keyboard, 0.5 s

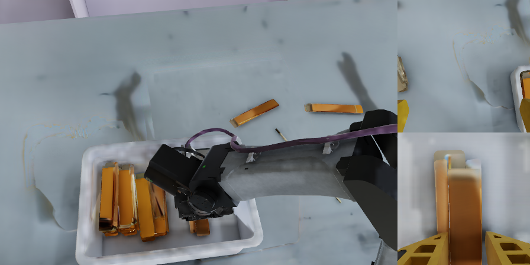R 11 682 330, -4 93 36, 99 -1 13, 27. L -357 398 381, 0 88 47, 100 0 0, 93. Camera 703, 1 80 60, 100 -1 0

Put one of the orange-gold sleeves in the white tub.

R> x27
